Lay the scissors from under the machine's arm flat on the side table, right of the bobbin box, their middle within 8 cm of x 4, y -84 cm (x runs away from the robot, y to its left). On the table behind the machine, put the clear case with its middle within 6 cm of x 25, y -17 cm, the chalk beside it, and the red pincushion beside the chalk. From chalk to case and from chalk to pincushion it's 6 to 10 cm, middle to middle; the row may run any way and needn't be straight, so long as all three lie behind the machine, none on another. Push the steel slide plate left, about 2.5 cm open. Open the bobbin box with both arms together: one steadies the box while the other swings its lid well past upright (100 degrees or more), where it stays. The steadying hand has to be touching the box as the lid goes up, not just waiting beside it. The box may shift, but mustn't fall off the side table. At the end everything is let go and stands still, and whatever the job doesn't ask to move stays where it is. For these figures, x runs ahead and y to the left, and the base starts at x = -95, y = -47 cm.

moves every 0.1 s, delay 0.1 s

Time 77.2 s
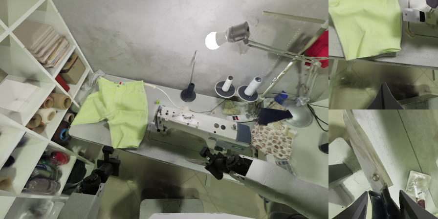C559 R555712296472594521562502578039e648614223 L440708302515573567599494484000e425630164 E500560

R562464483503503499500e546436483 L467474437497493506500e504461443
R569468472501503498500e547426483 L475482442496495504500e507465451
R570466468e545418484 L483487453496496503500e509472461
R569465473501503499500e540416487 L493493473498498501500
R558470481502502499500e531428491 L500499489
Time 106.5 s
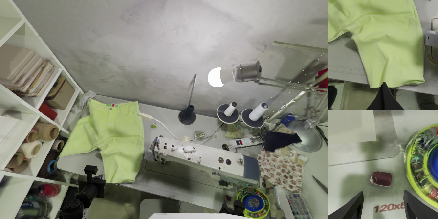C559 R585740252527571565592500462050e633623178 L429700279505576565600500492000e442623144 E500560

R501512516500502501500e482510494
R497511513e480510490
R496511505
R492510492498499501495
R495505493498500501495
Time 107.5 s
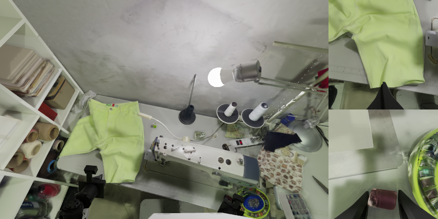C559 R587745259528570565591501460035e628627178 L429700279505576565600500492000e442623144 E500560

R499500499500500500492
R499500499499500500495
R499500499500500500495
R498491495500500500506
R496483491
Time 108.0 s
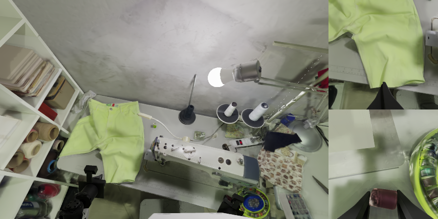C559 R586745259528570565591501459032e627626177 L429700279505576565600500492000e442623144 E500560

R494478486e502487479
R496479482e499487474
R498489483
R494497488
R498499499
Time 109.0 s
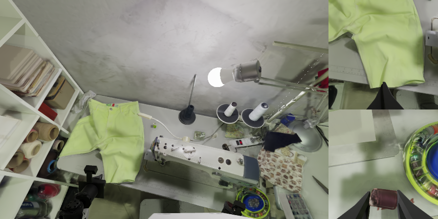C559 R584738252528571565591501460032e628622169 L429700279505576565600500492000e442623144 E500560

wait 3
R498494499499496500500
R496489498498492501500
R495475497498484501500
R494465494497477501500e536466497
R493456495495472501500e544458502
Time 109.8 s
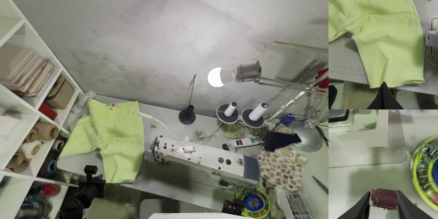C559 R580731254517572567596502474032e634618171 L429700279505576565600500492000e442623144 E500560

R492454493494472500500
R488449500494470500500
R489442510495468500500e552451537
R490440516496468499500e549450542
R493453513497474499500e537460535
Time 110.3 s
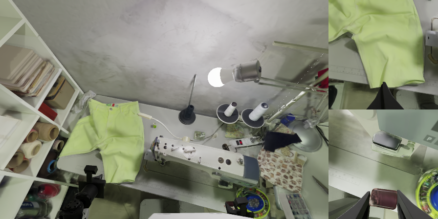C559 R575712253489578562599502515032e653600178 L429700279505576565600500492000e442623144 E500560

R492452515497474499500e534459538
R496465511498482499500
R495462518498480498500
R490456523496475498500
R488452535497473499500
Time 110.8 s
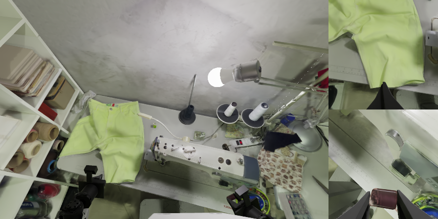C559 R570694259468581548586503551032e665586192 L429700279505576565600500492000e442623144 E500560

R497467534500484498500
R497476532499486498500
R493483516497488499500
R492482527498488499500
R496485532499490499500
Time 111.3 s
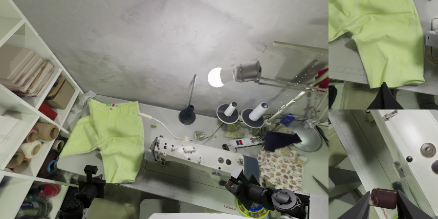C559 R565680271457584532566505575032e670580205 L429700279505576565600500492000e442623144 E500560

R493482543498487499500
R491484553497485498500
R489484564497484498500e483539534
R487487573496484498500e478545545
R485490579495483497500e473547557
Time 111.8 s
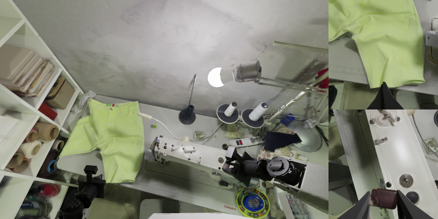C559 R563674287454586521551507586032e667587212 L429700279505576565600500492000e442623144 E500560

R482493586494482497500e468549569
R479494595494481496500e462548581
R475502602493481496500e455549592
R470508608492481496500e447548602
R465519611492483495500e438549608
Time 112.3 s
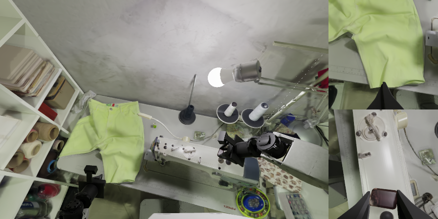C559 R560676301453587512540509591032e661597223 L429700279505576565600500492000e442623144 E500560

R460529614491484495500e430549613
R454541611491487494500e422549612
R450552608491489494500e416548610
R447562601491491494500e411546605
R445569594492492495500e407542598
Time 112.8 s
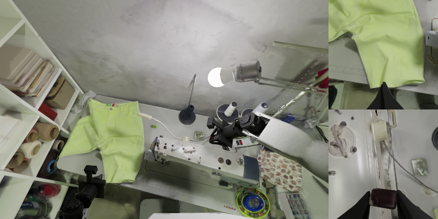C559 R555685320455589503533514593032e650608240 L429700279505576565600500492000e442623144 E500560

R446578583493492495500e405539589
R449586571494492495500e403535580
R455597556494491495500e402533570
R461607543495489495500e399531561
R468607531495488496500e402528551
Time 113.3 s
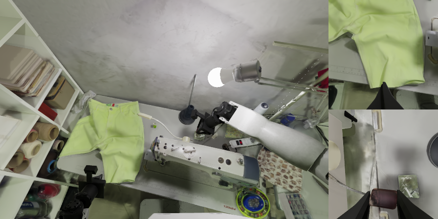C559 R545707338458591496529518594032e629619259 L429700279505576565600500492000e442623144 E500560

R474604520496488496500e403525543
R480590514497489497500e413521534
R484575509498491497500e423516527
R488558506498494498500e436512520
R491541504499496499500e450508514
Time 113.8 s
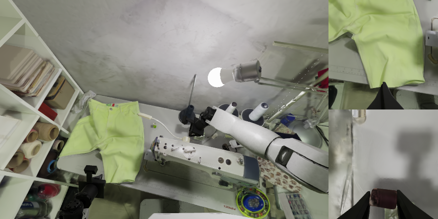C559 R539736344462592489520520596032e606627270 L429700279505576565600500492000e442623144 E500560

R493520502499498500515e471504507
R494504500499500501515
R499499500500500500510
hold
R502500499
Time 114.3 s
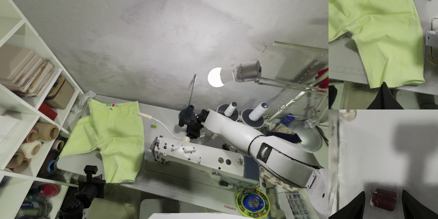C559 R536744345463592487518521596046e594629273 L429700279505576565600500492000e442623144 E500560

hold
hold
hold
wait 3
R500492500
R500485500
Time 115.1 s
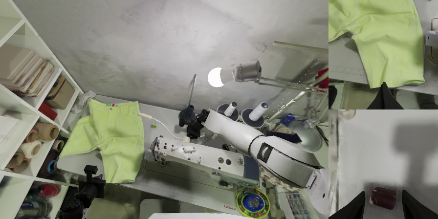C559 R537744345463592487518521596046e596629273 L429700279505576565600500492000e442623144 E500560

R503468502502499503506
R505455503504499506506
R509445506507498509514
R514445506508497511512
R521449500508497508514
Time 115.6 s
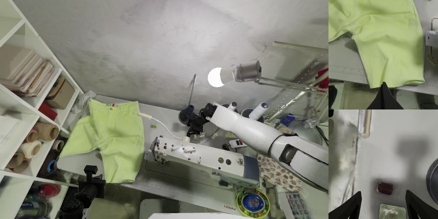C559 R536724348454589492513515598058e612624270 L429700279505576565600500492000e442623144 E500560

R526453492507497504509
R534460483505499497509
R528476485503500495505
R531478483502501493500
R521485489502501495500
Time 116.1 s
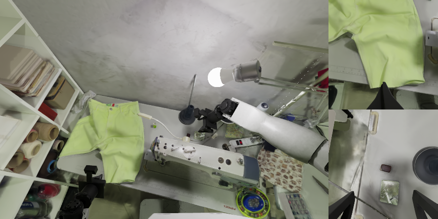C559 R549704344454589500510505599072e633615262 L429700279505576565600500492000e442623144 E500560

R529480480501501492500
R527488485500501492500
R538480478501501489500
R552478474501503486500
R561472466501503484500
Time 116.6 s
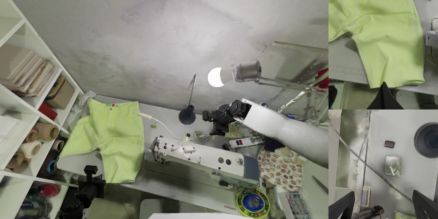C559 R562696336467594502512502599072e645606255 L429700279505576565600500492000e442623144 E500560

R571477468501502487500e543456470
R574481469500500490500e540454468
R574487471498497498500e536455465
R574490475498495504500e532457464
R571502480498494510500e524466468
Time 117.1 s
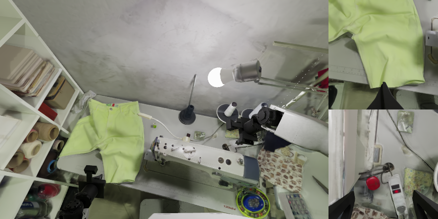C559 R590688323478598503511500599072e661590243 L429700279505576565600500492000e442623144 E500560

R569516480497494513500
R557532485497495514500
R542539491499494514500
R527547495500494513500
R517552496500495513500
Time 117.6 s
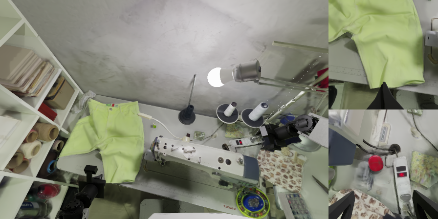C559 R619697318457590498499501600072e666584235 L429700279505576565600500492000e442623144 E500560

R502558493500496511500
R493562490501496509500
R479560487500497505500
R470556485
R472539488
